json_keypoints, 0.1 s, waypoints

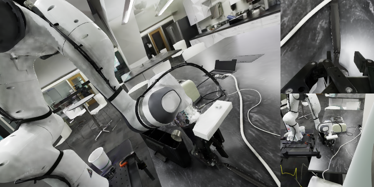R 477 -181 53, 8 -33 -94, -96 -28 1, 47. Camera 326 -429 473, 13 94 -30, 84 -27 -48
{"arm": {"points": [466.9, -141.7, 165.8, 508.9, -171.4, 52.4, 445.0, -190.3, 53.3]}}

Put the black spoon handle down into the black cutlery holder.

{"arm": {"points": [471.9, -146.6, 165.2, 515.4, -175.8, 52.3, 452.8, -195.6, 52.4]}}
